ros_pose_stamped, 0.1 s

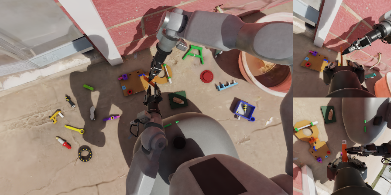R 438 43 281, -45 49 -74, -74 25 62, 20. L 406 38 268, 75 -26 -62, 14 -84 52, 33. Camera 312 99 1142, 5 -2 -100, -32 -95 0
right_pose: {position: {x: 0.4384, y: 0.0434, z: 0.2812}, orientation: {x: 0.499, y: -0.789, z: -0.354, w: 0.063}}
right_gripper: {position: 0.0204}
left_pose: {position: {x: 0.4063, y: 0.0377, z: 0.2681}, orientation: {x: 0.882, y: 0.174, z: 0.380, w: 0.220}}
left_gripper: {position: 0.0334}

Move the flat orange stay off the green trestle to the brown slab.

right_pose: {position: {x: 0.4383, y: 0.0433, z: 0.2812}, orientation: {x: 0.499, y: -0.788, z: -0.354, w: 0.063}}
right_gripper: {position: 0.0000}
left_pose: {position: {x: 0.4099, y: 0.0381, z: 0.2624}, orientation: {x: 0.883, y: 0.174, z: 0.379, w: 0.217}}
left_gripper: {position: 0.0328}
